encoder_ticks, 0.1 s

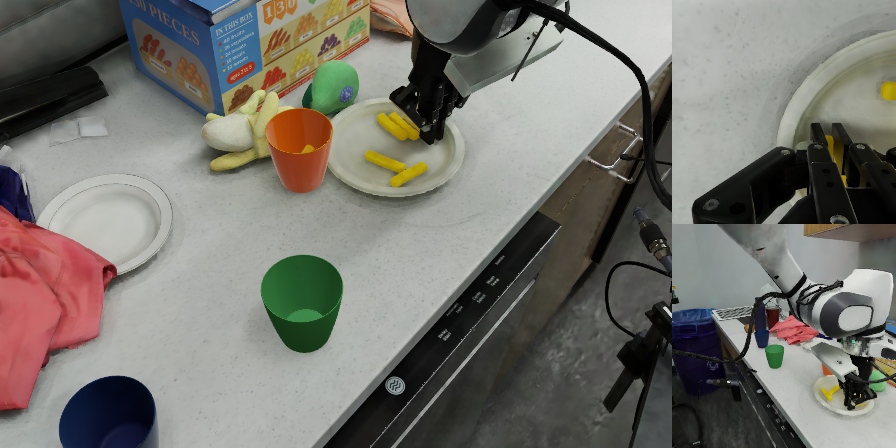R joints -11 19 -9 -120 4 138 4, 549 -198 18, 0 0 -100, 44 90 0, 11. Camera 338 438 612, 31 -57 -76, -88 -48 0
1925,2261,1942,685,2097,3622,2088,11

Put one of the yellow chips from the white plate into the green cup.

1947,2182,1940,709,2079,3517,2122,0
